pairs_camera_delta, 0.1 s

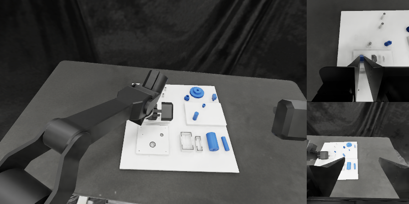R 296 20 326, 4 -20 98, 100 7 -2, 86. L -29 40 610, -1 14 99, 100 4 1, 6. Camera 547, 2 -62 -78

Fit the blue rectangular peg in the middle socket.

R: position x=+0 y=+0 z=+0 grip=+1 | L: position x=+0 y=+2 z=+3 rotation rx=-0.3 ry=-0.1 rz=+0.0 grip=-6
